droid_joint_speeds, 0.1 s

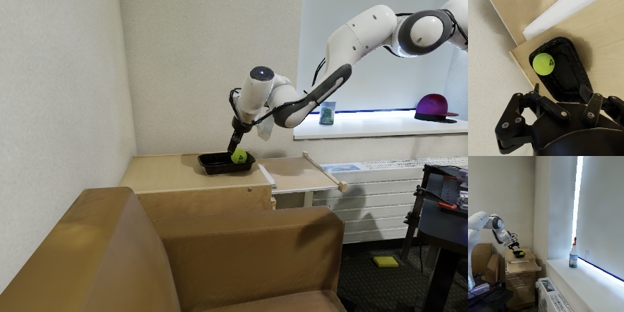R joints 20 61 3 -66 -50 142 33, 812 248 102, 51 -27 -82, -25 86 -44, 88. Camera 183 1073 424, 57 -75 -33, -80 -61 0

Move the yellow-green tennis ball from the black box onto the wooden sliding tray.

[0.02, -0.02, -0.04, -0.03, 0.01, 0.03, 0.02, 0.00]
